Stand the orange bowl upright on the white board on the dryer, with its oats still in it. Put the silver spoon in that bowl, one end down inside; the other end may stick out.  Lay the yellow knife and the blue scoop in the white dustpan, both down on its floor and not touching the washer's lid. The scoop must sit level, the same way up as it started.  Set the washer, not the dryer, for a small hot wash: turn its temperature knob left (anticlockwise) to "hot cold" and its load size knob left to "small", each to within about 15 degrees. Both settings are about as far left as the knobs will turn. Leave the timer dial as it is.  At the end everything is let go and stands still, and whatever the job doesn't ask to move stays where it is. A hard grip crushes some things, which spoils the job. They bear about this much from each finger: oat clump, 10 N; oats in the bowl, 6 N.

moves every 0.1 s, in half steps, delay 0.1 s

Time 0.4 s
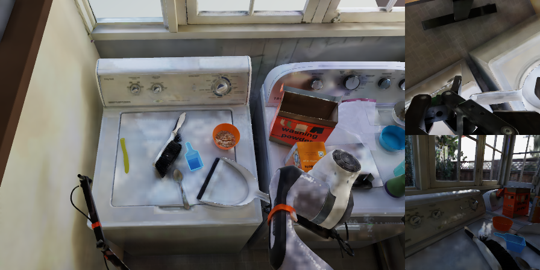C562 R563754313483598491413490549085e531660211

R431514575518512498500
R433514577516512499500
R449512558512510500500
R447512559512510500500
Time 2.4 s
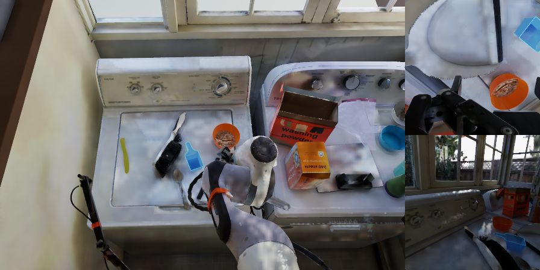C562 R523762357487595528422473556085e532656229

R440508575512510504500
R434508583515510505500
R445508567511508503500
R443510568511508503500
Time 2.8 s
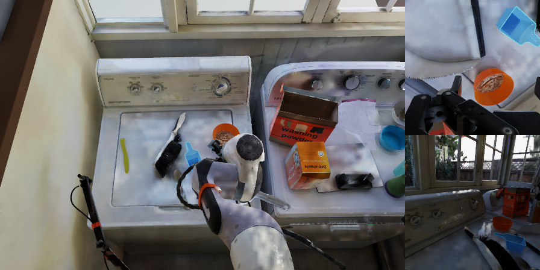C562 R516763365487593534424469557085e532656236

R444510573513508502500
R437510581515510502500
R450508567513508502500
R449510569513508502500
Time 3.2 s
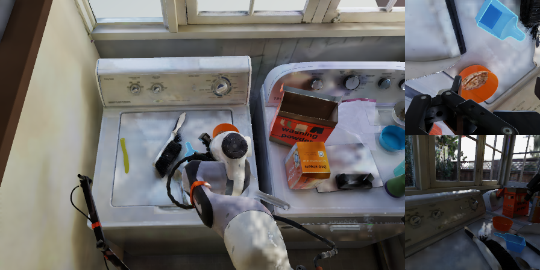C562 R507765374488590541426464557085e532657245

R449508574513508502500
R441508584515508502500
R452508570512508504500
R448510572512508504500
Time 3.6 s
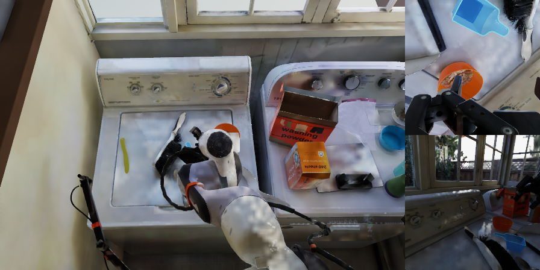C562 R500766382490588547427461557085e533658253

R447510578515508505500
R438508586517508504500
R452508570513508506500
R447510573513508506500
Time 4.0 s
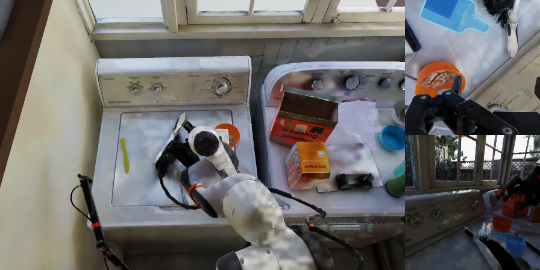C562 R492768392491584554430457556085e534662263

R442510578513508506500
R435508585517508504500
R445508571512506504500
R443510575514506503500
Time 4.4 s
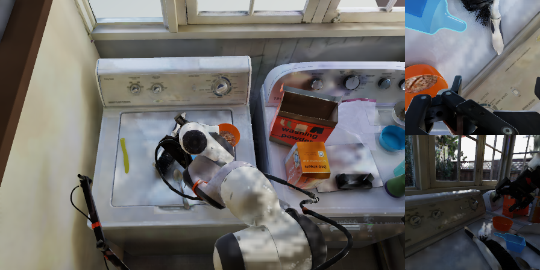C562 R485769399492580559432453556085e532665271

R442510581517506504500
R437508588518508503500
R447508573514506503500
R444510577514506503500
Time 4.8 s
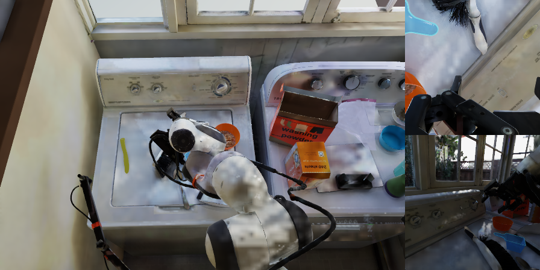C562 R478771408493576564434448554085e528670279

R445510581515506502500
R441510591520508502500
R452508574514508500500
R450512578516508499500
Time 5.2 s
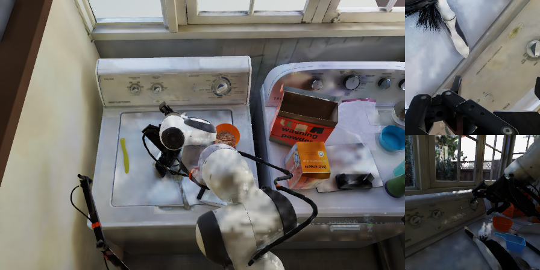C562 R470772417493572569436443552085e523676285

R448510584517508501500
R442510592520508502500
R454508578516508499500
R452512582518508498500
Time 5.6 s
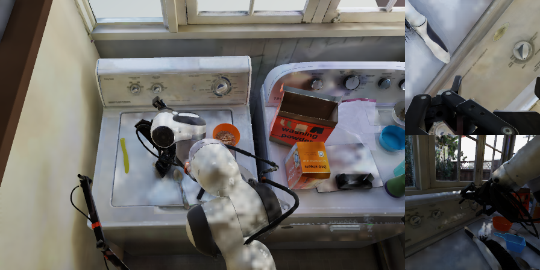C562 R463774426494567574438439550085e517683291

R449514585519508500500
R447512589520508502500
R455510580517506501500
R463512573516504499500
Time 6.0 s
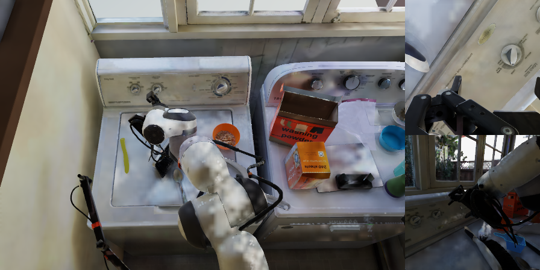C562 R455777436496562578440435548085e512693297

R471512567513504499500
R478510563512504500500
R483508555512504500500
R485506547509504499500
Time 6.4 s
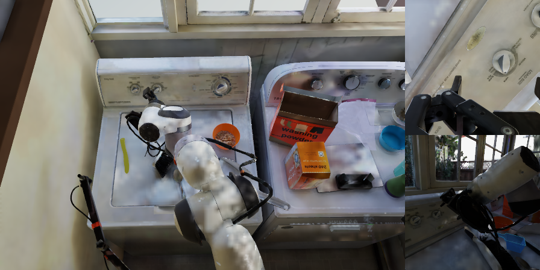C562 R453779442496559580441434546085e509700301

R488506541507504500500
R487504536507504500500
R488502533506504499500
R490504532504504500500
